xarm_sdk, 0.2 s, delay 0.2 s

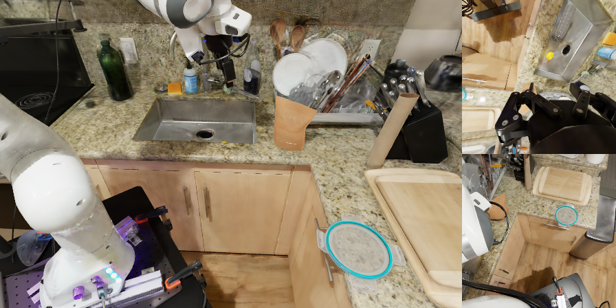R 501 161 455, 28 20 -94, 25 93 27, 89. Camera 83 -461 764, 45 63 -64, 82 -58 0
arm.set_servo_cartesian([500.7, 161.2, 454.9, 163.8, 12.2, 161.7])
arm.set_gripper_position(850)

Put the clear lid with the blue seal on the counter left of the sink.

arm.set_servo_cartesian([492.2, 51.5, 417.4, 163.1, 3.4, 148.3])
arm.set_gripper_position(740)
